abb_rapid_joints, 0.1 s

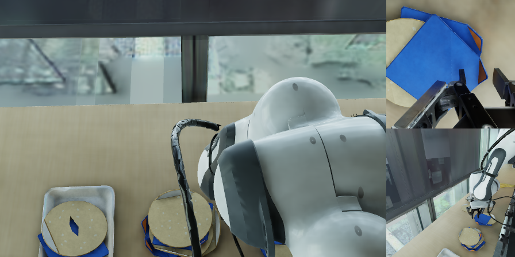R joints 13 48 -7 -116 16 164 40, 562 37 28, 0 0 -100, 73 68 0, 40. Camera -10 190 1211, 53 0 -85, -1 -100 0
MoveAbsJ [13.0,47.9,-7.3,-115.8,15.6,163.6,40.1], vmax, fine, tool0;
g_MoveTo 40.2;

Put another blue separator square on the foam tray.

MoveAbsJ [13.2,47.7,-7.4,-115.9,15.6,163.6,40.3], vmax, fine, tool0;
g_MoveTo 36.5;
